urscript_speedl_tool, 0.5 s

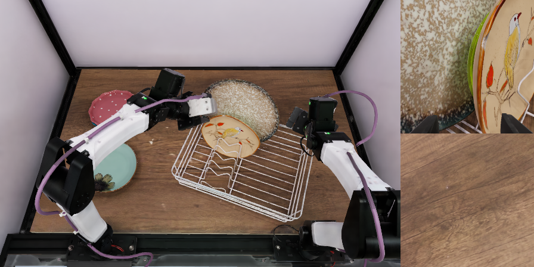R 349 778 541, 22 66 72, 90 15 -41, 88. L 9 726 533, 68 65 34, 12 35 -93, 35. Camera 935, -1 84 54, 100 1 0

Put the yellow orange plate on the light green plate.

speedl(in_tool([0.000, 0.000, 0.000, 0.00, 0.00, 0.00]), a=5) # right
rq_move(0) # right
speedl(in_tool([0.000, 0.006, 0.050, 0.00, 0.01, 0.02]), a=5) # left
rq_move(149) # left
